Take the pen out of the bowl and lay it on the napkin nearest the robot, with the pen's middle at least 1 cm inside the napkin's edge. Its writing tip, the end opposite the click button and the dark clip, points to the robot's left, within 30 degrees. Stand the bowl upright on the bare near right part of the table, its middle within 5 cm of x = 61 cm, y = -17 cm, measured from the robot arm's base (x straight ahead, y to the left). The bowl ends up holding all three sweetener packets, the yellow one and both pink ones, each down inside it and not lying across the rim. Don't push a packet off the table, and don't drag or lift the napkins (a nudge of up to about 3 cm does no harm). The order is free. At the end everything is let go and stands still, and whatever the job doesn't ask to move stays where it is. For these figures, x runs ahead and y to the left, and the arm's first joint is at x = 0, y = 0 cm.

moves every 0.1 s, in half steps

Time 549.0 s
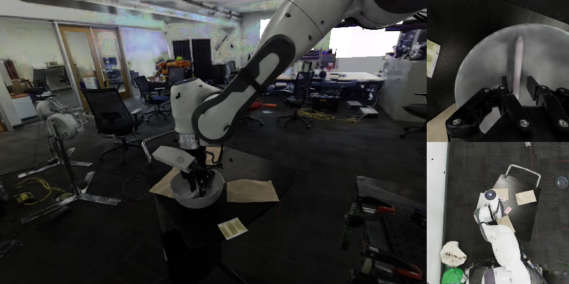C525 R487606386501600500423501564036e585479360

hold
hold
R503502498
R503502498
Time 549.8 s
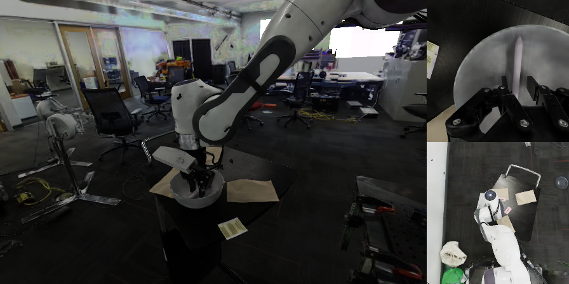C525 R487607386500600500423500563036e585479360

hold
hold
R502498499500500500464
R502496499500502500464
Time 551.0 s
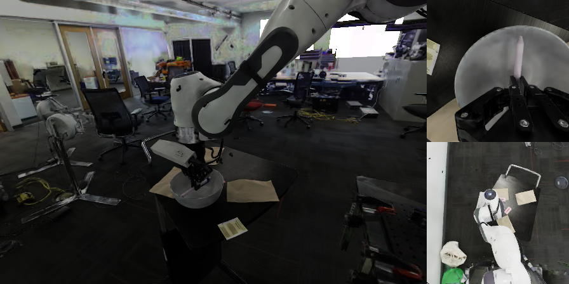C525 R485600387499600502423498563009e587475359

R537370496498494497491
R563382494495490496491
R618428498495486496491
R661466506494482494491
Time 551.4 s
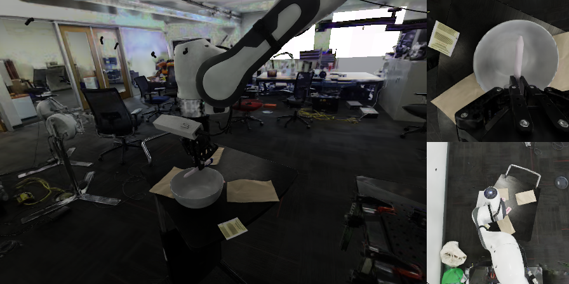C525 R493583388499600502419498559009e596464356

R692490512495480496491
R699496512495478498491
R682506506497480502491
R659512503497482502491
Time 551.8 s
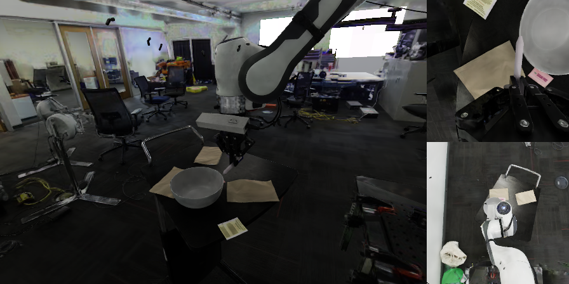C525 R520585392501600501414501551009e609454354

R609552494497484504491
R564590492497486504491
R526612493497490504491
R503620496498492501491
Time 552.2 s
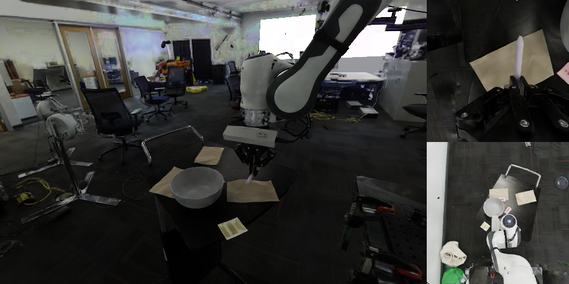C525 R533596390500600500411500546009e612452354

R489602504
R481582506
R477550508
R474526510
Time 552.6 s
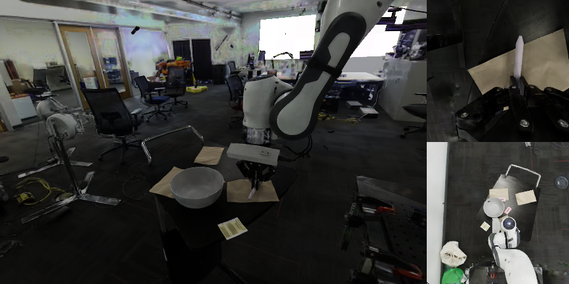C525 R534607389500600499411501545009e607457358

R472512511
R474506510
R475506509
R481508506
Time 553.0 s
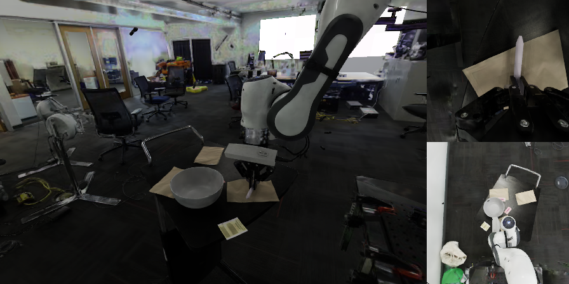C525 R532607390500600500410499544009e606458358

R489510504
R494508501
hold
hold
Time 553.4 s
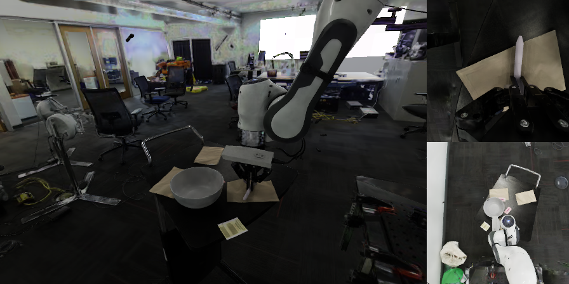C525 R531609391500600500410500544009e604459359

R503496498
R505494497
R505494497
R503494498
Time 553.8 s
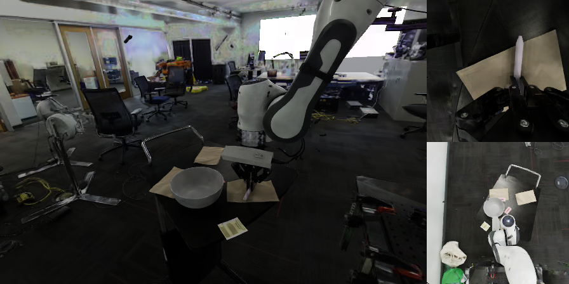C525 R531609391500600500410500544009e604459359

R503494498
R503494498
R503494498
R502494499
R503494498
R503496498
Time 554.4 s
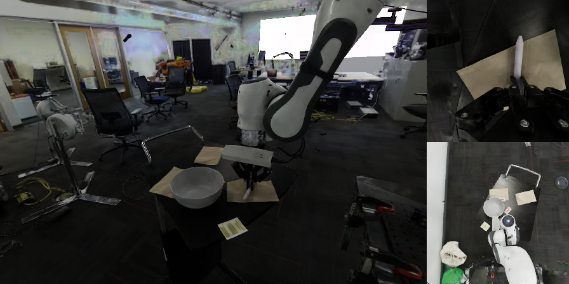C525 R531608391500600500410500544009e604459359

R503498496
R503500496
R503502496
R503502498
hold
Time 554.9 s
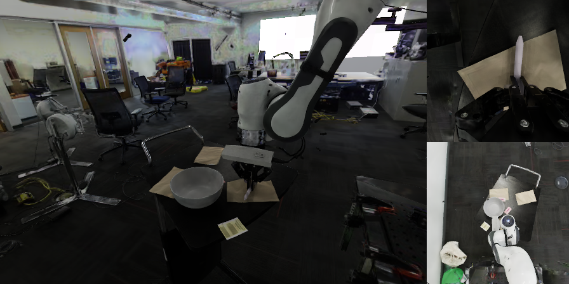C525 R531608391501600500410500544009e604459359

hold
hold
hold
hold
R500500500500502500540
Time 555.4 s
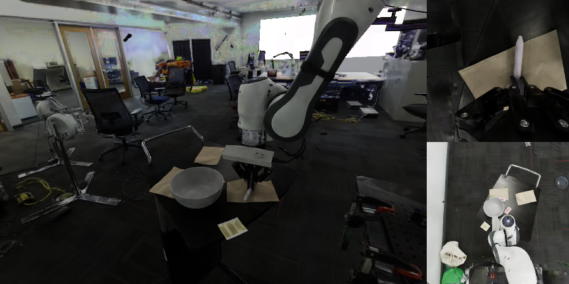C525 R531608391501600500410500544010e605459359

R500500500500502500540
R500480500500500500540
R499462498500500500540
R491432480500490500540
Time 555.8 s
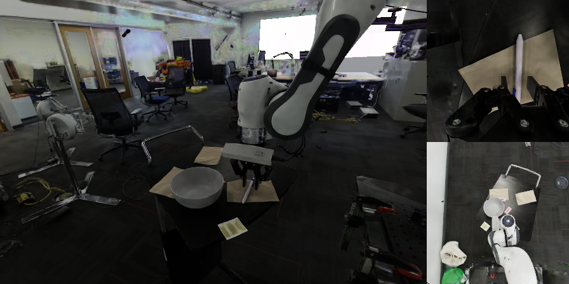C525 R531606391500600501410500544042e606457358

R484408459498478501540
R470414430497458499538
R463430409497442499529
R459458397497432499521
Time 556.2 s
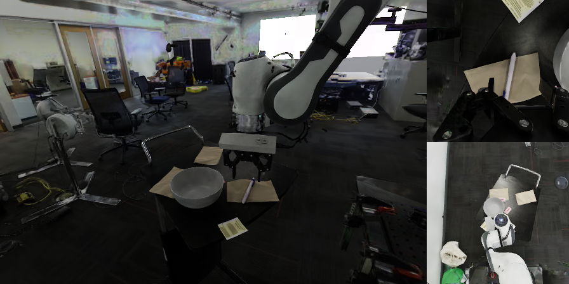C525 R525593381499600502403499526077e610453352

R457482394496426497512
R456502396496424497500
R452514401498422497500
R449538409499424498500
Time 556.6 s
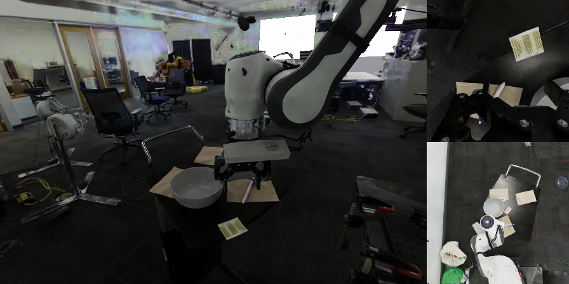C525 R519592364499600501401499489085e609452348

R446562416499428498500
R449590437497444499500
R451610457497460499500
R458608482497476502500
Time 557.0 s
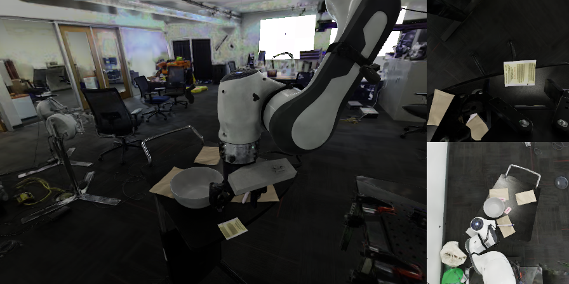C525 R516601352501600501407501464085e602456349

R465600499497486502500
R470574508498492501500
R472554511499494503500
R473534508499494503500
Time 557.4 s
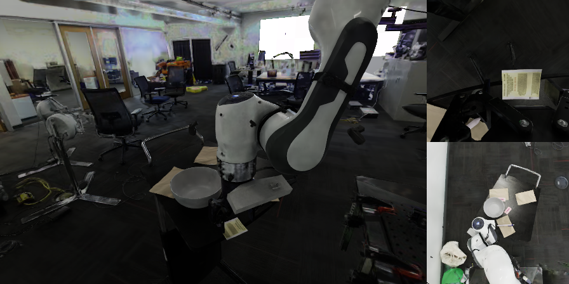C525 R515610352501600500408501461085e596462351

R474522507499494503500
R476516506501494502500
R478516505501494502500
R481516506501494502500
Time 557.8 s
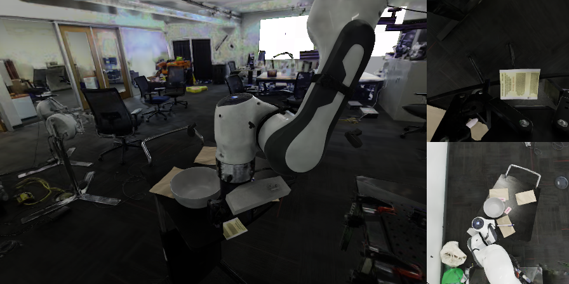C525 R514611352501600500408501461085e595463351

R481518506
R483516507
R487514505
R492508502
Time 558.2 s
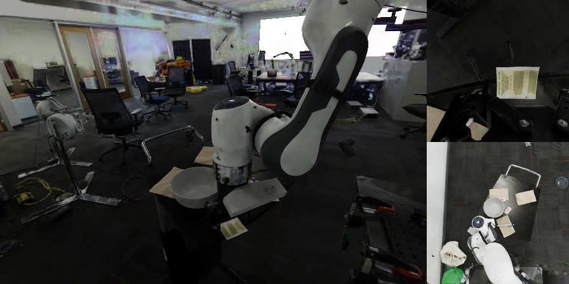C525 R512613353501600500409501459085e594464351

R496502500
hold
R502496499
R502496499
R504496500
R504496500
R504496500
R504496500
R504496500
R504496500
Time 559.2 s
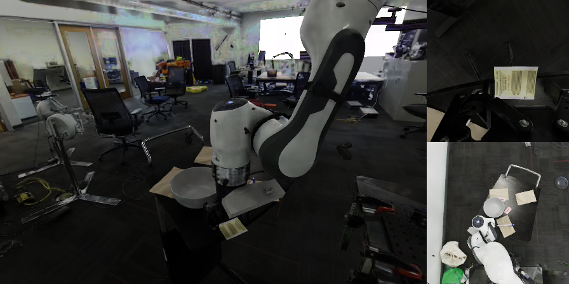C525 R512613353500600500409500459085e593465352

R504496500500500500460
R504494500500500500460
R504494500500500500460
R504496500500500500460
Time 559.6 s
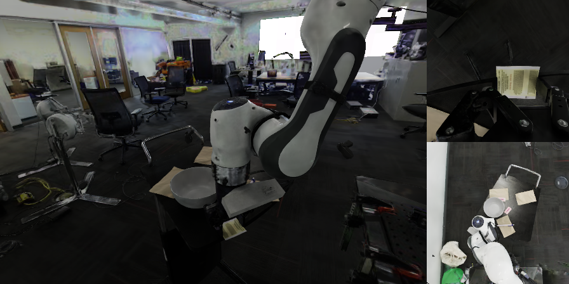C525 R511613353500600500409500459062e593465352

R506498499500500500460
R504500500500500500460
R503480501500500500460
R500460500500502500460
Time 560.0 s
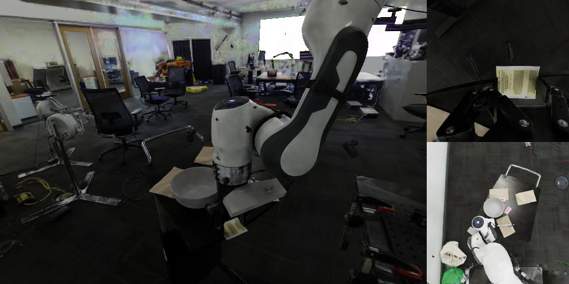C525 R512612353500600501409500459062e595464351

R497414504
R499376503
R483362528
R469366552
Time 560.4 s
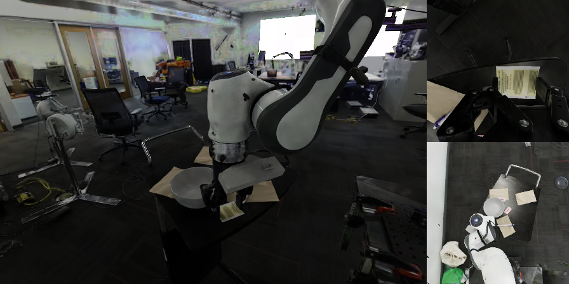C525 R509596356499600502409500459062e601458349

R441408588
R417450613494500497490
R398496626492500498490
R385528631491500496490
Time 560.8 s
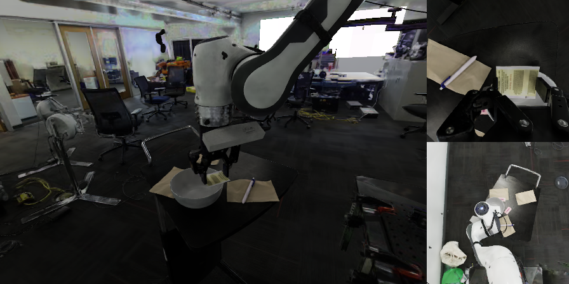C525 R501584373498600504409500459062e602458352

R395578607491500496490
R406614582491500496490
R432632547491500496490
R451632523493500495490
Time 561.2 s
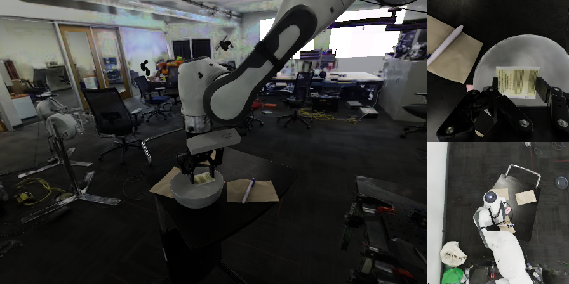C525 R491596385500600502409500459062e592470359

R462606510
R467580507
R471550505
R476528506
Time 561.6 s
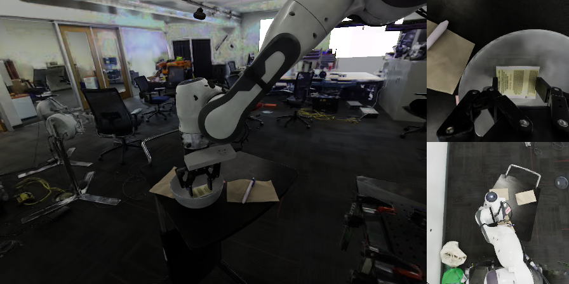C525 R489606385501600500409500460062e587477362

R479518507
R483516507
R485516506
R487518505
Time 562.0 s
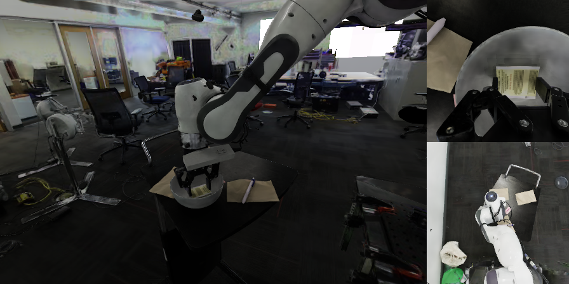C525 R488606386500600500409500459062e586478362

R489518504
R490514503
R494508501
hold
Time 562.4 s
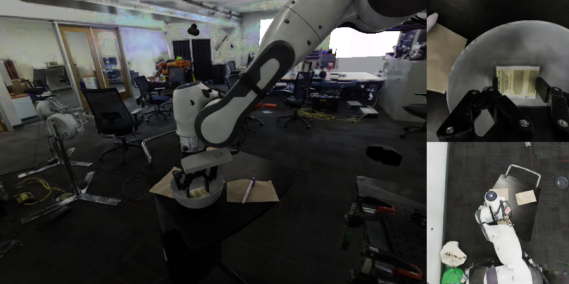C525 R487609386500600500409500459062e585480362

hold
R503496501
R504496500
R506496499
R506498499
R506498499
R506498499
R506496499
R504496500
R504496500
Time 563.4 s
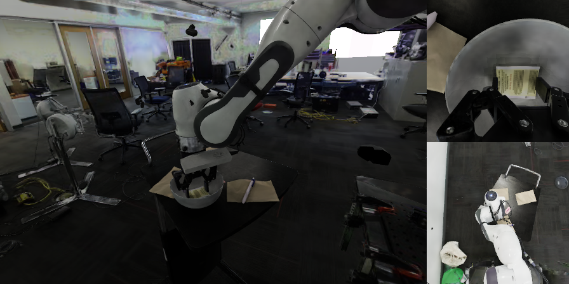C525 R487609386500600500409500459062e585481362

R503496498
R502496499500500500514
R502496499500500500513
R502478499500500500513
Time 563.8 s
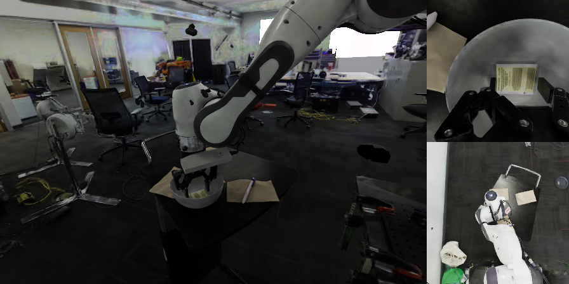C525 R487609386500600500409500459072e585480362

R503462498500500500506
R503426498502498499500
R504398495501496497500
R490392483502490492500
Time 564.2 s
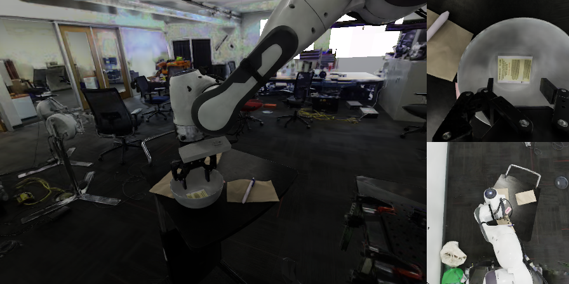C525 R487599388502600502409503458074e587477360

R475400468502486487500
R443436447506484485500
R417472437506480483500
R407500440507482484500
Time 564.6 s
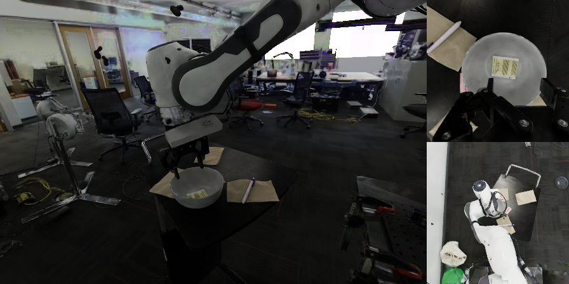C525 R482585380510599506414512450074e586475355

R405522452507486487500
R416532473505490493500
R431532488504494495500
R451528502
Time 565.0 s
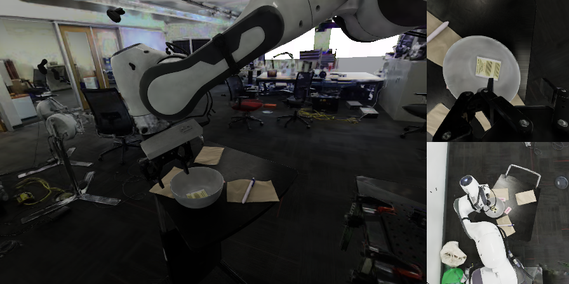C525 R473585373515598510418518446074e578485350

R465522508
R475518512
R481516511
R483514507
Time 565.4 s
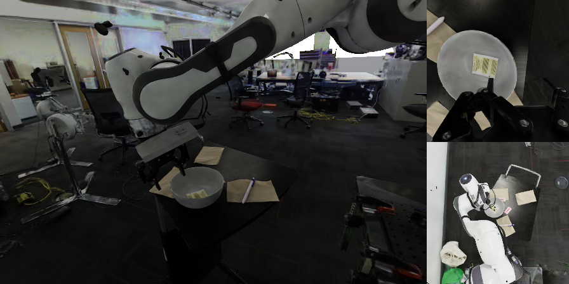C525 R471587374515598510418518445074e575490350

R488508502
R493502499
R497496499
R500494500
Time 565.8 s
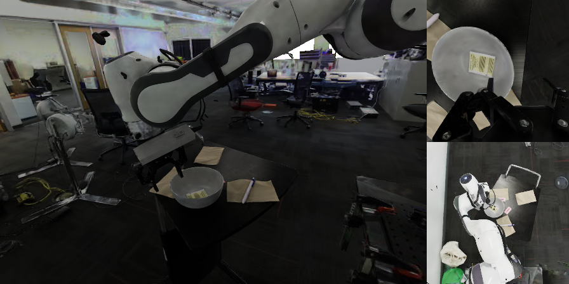C525 R469588374515598510418518445074e574492350

R503496501
R504498500
R504500500
R504500500
R504500500
R504500500
R503500498
R503500498
R506516499500500500462
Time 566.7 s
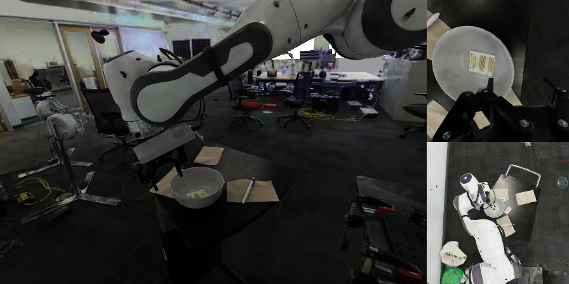C525 R469588374515598510418518445073e574492350

R508532502500500500462
R509554504500500500465
R507572508499500503475
R501570506500500504484
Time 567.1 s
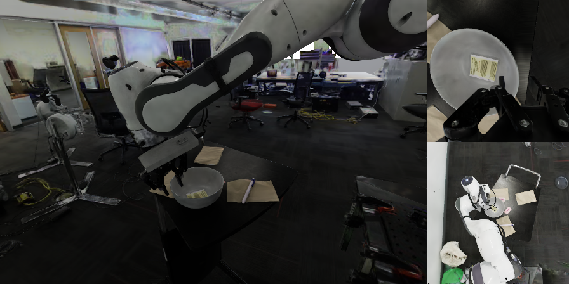C525 R472595375517598510419519445040e574493351

R497560506498502505493
R493536504
R490518503
R489508501498502505500
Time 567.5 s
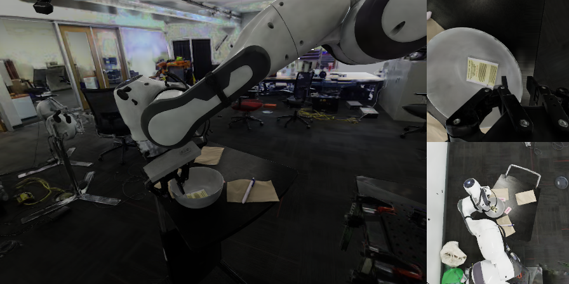C525 R472600375517598510419520445036e574495351

R489504501498502505500
R489504501
R489504501
R491504500
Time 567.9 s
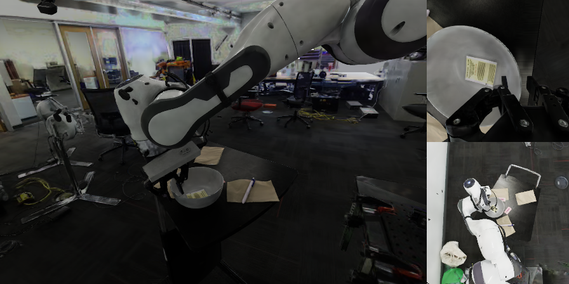C525 R472600375516598510419519445036e574495351

R495506498
R496506497
R498504497
R500502496
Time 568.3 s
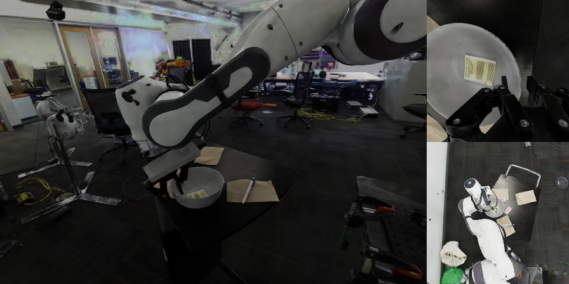C525 R471601376515598510418518445036e574495351

R500500496
hold
hold
hold
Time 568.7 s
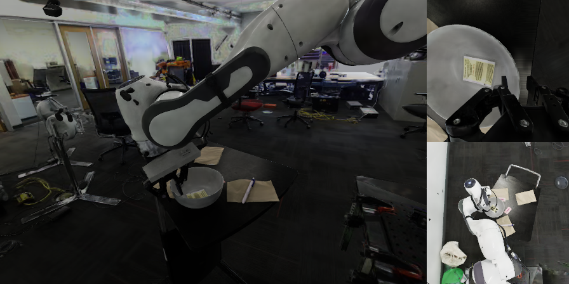C525 R471601375515599509418517445036e574495352

R500498500500500500464
R500498500500500500464
R500498500500500500467
R500498500500500500477
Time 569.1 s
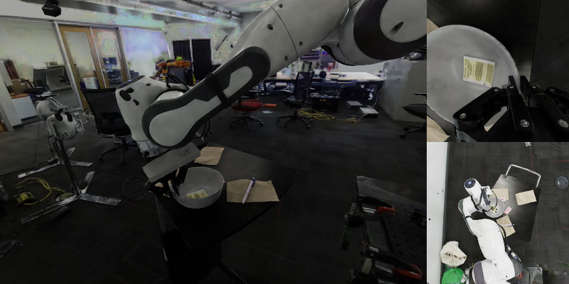C525 R471601375514599509418517446010e574495352

R500498500500500500486
R500500500500500500495
R501484502
R501468502
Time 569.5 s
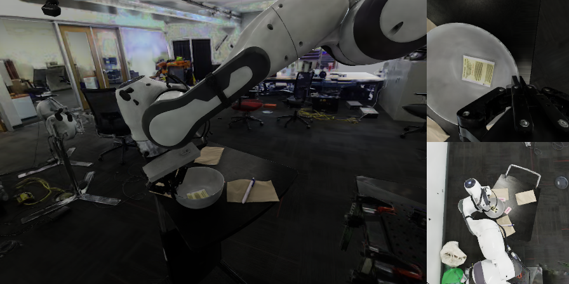C525 R471601375514599509418517446003e574495352

R520444523
R540422542
R576428574
R605444597
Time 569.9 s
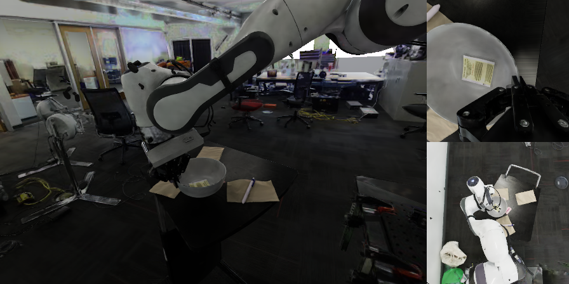C525 R474594383513599510417517447003e577489354

R624464612
R633480616499494498497
R634486613499494498497
R634486608499494498497
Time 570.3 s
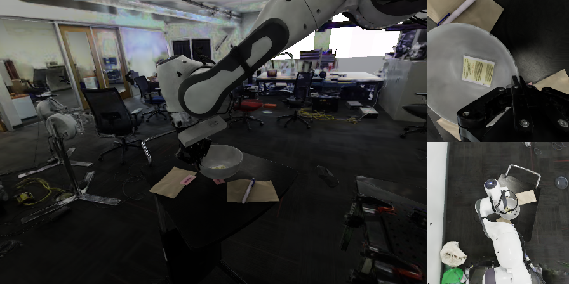C525 R491592402514599510416517448003e586479361

R629486604499494498497
R624488603
R606506587
R590524571
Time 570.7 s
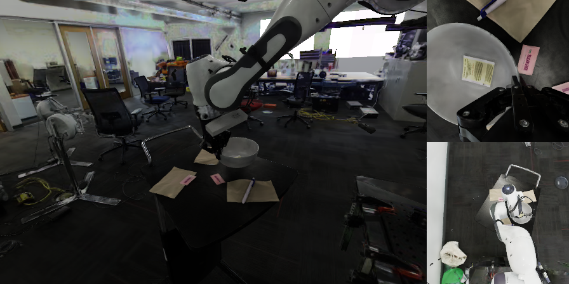C525 R508594419515598510417518448003e593473366

R559538540
R533544518
R512532505
R500522500
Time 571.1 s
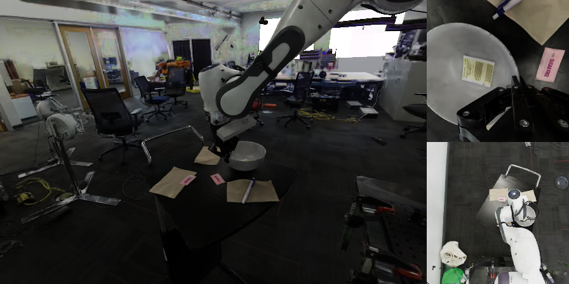C525 R514600422515598509417517447003e595473368

R496510505
R495502507
R495500507
R495500507
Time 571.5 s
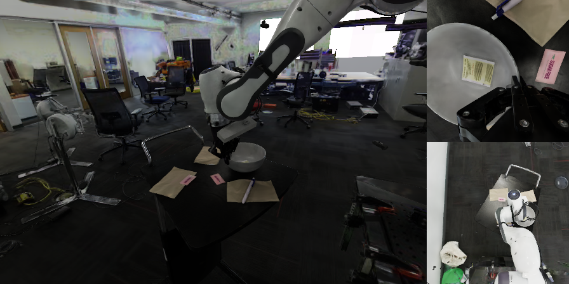C525 R514601422515599509417517447003e595473369

R495500507
R495500507
R496500505
R497500502
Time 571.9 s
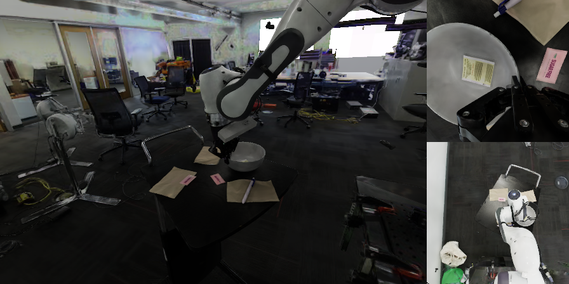C525 R514601423514598510418517446003e594473368

R496500500
R496500500
R497500502
hold
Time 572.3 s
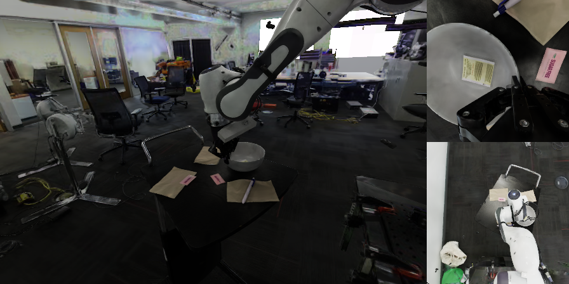C525 R514601423514599510418517445003e594473368

hold
hold
hold
hold
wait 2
